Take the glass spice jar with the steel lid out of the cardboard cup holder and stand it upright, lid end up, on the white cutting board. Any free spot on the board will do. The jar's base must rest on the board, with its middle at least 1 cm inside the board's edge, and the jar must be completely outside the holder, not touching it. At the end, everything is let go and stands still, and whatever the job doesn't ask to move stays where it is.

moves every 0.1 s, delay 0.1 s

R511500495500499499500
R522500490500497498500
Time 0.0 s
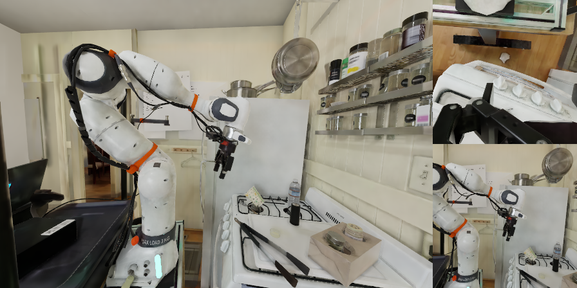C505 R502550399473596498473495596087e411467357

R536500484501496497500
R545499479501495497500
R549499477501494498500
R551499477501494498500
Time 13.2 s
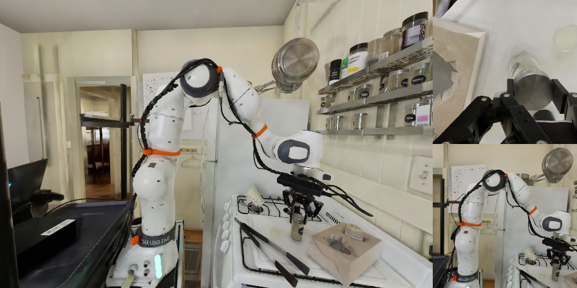C505 R585585379498600502436497576044e481462371

R503502501498501497490
R503501501498501497490
R503501500498501497490
R502502500498501498490
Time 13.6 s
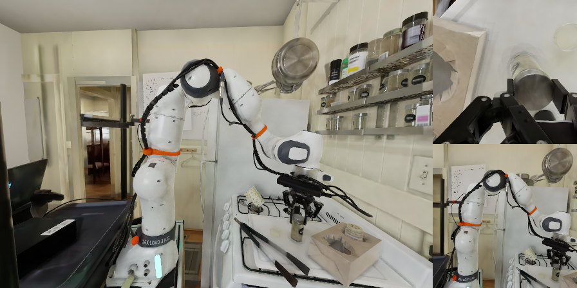C505 R585585379498600502436498576044e482462371

hold
hold
hold
hold
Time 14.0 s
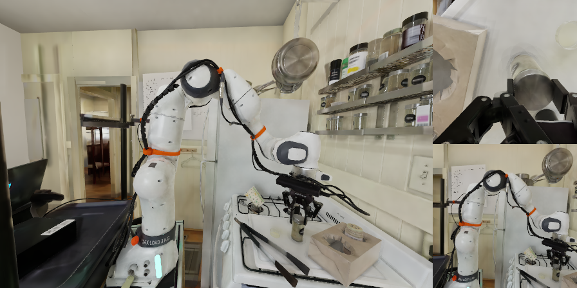C505 R586585380500600500436500577044e482462372

R499500498
R499500498
R499500498
hold
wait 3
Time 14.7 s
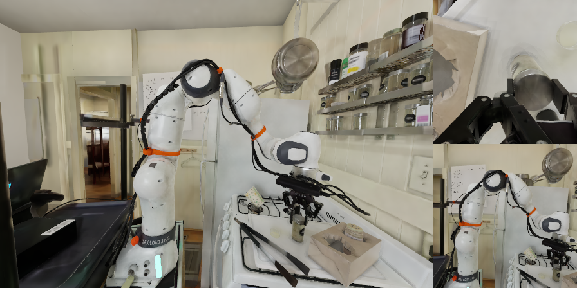C505 R586585379500600500436500577044e482462372

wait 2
R499499500500500500540
R499499500500500500540
R499499500500500500540
R499498501500500500535
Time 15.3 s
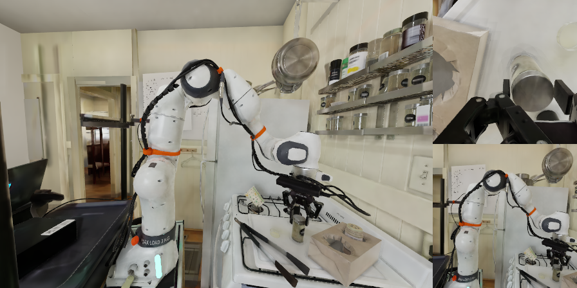C505 R586586379500600500436500577057e482462372

R500496501500500500526
R501494501500500500518
R500489501500500500509
R500485501
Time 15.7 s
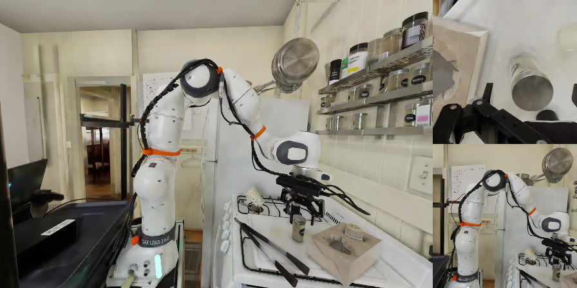C505 R586585379500600500436500577087e481462371

R499475501
R498466500
R498458500
R499454500
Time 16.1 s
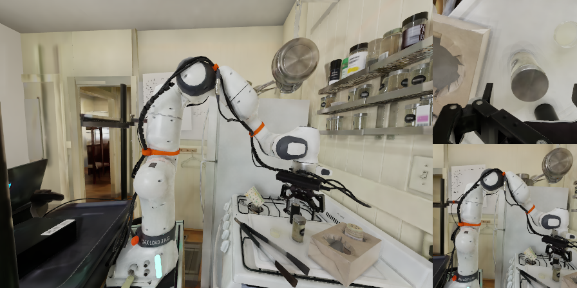C505 R586579379502600500436501577087e478461371

R500458501
R501464501
R501478501
R502488501
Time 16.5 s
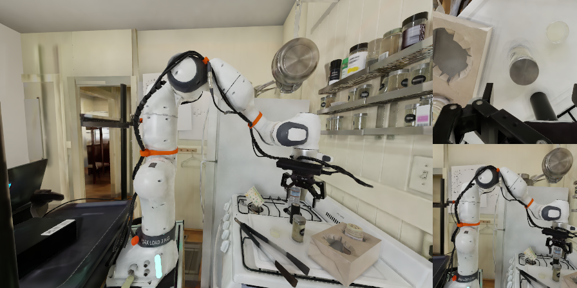C505 R585567379502600500436501577087e472459370

R502496501
R502498501
R503498501
R503498501
